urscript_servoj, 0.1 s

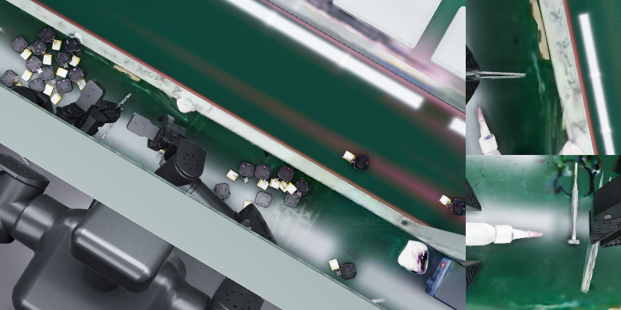R joints -24 -8 70 -103 22 70 51, 268 154 21, -1 41 -91, 100 3 1, 51. L joints -7 94 -59 -137 89 13 38, 257 286 67, 37 -8 -93, -23 -97 -1, 9. Camera 260 -113 1507, 4 3 -100, 50 -86 0
servoj([-0.4155, -0.1326, 1.2256, -1.8044, 0.3773, 1.2135, 0.8868]) # right
rq_move(134) # right
servoj([-0.1272, 1.6431, -1.0373, -2.3938, 1.5620, 0.2252, 0.6611]) # left
rq_move(234) # left

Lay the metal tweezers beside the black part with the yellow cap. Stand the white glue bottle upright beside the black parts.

servoj([-0.4368, -0.1342, 1.2392, -1.7946, 0.3109, 1.2150, 0.8371]) # right
rq_move(132) # right
servoj([-0.1154, 1.6505, -1.0562, -2.4063, 1.5857, 0.1730, 0.6908]) # left
rq_move(255) # left
